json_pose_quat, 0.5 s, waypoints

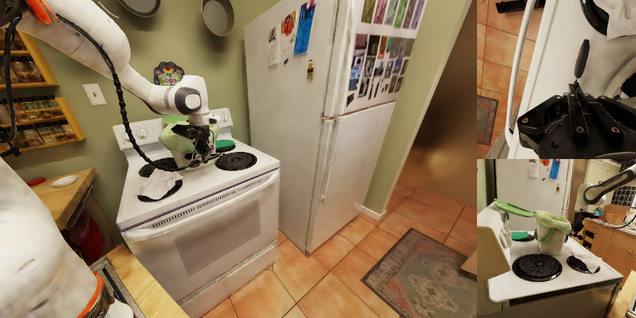R 513 111 97, -3 7 -100, 16 99 7, 7. Camera 83 -403 392, 73 54 -43, 56 -82 -9
{"arm": {"position": [0.513, 0.111, 0.097], "rotation": [0.015, -0.078, -0.996, -0.036], "gripper": 0.007}}

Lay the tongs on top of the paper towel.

{"arm": {"position": [0.328, 0.209, 0.096], "rotation": [0.005, -0.014, -1.000, -0.001], "gripper": 0.000}}
